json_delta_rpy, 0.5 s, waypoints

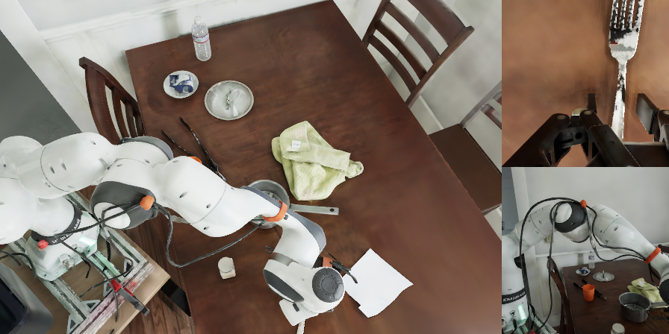R 290 -672 19, -1 1 -100, 44 -90 -2, 45. Camera 109 -629 1123, 34 30 -89, 64 -76 0

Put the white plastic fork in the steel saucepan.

{"arm": {"position": {"x": 0.4, "y": -3.9, "z": -2.2}, "rotation": {"roll": -0.6, "pitch": -0.6, "yaw": 0.7}, "grip": 0.51}}
